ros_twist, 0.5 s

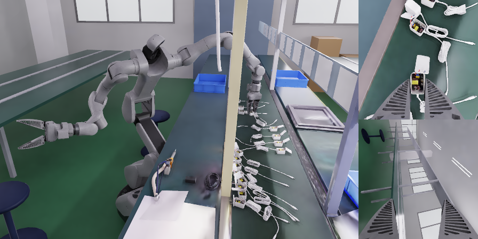R 46 -789 266, 0 -98 18, -13 18 98, 119. L 233 715 82, -9 7 -99, 43 90 2, 35. Base. Head 32 44. Camera 1405 -887 822, -73 56 -39, 61 79 0

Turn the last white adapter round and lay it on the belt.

right_twist: {linear: {x: 0.000, y: 0.000, z: 0.000}, angular: {x: 0.00, y: 0.00, z: 0.00}}
right_gripper: {position: 0.119}
left_twist: {linear: {x: 0.037, y: 0.003, z: 0.033}, angular: {x: -0.01, y: -0.05, z: -0.01}}
left_gripper: {position: 0.029}
cmd_vel: {linear: {x: 0.000, y: 0.000}, angular: {z: 0.000}}
head: {pan: 0.00, tilt: 0.00}
